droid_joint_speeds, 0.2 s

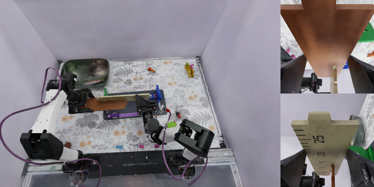R joints 57 95 24 79 51 84, 304 -38 199, 99 11 9, 9 1 -100, 80. L joints -3 90 84 -79 9 -94, 289 229 185, 8 -17 -98, 100 3 8, 80. Camera -81 -27 966, 48 -3 -88, -4 -100 1

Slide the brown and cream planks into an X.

[0.00, 0.00, 0.00, 0.00, 0.00, 0.00, 0.58, 0.00, 0.00, -0.01, 0.01, 0.02, 0.00, 0.59]
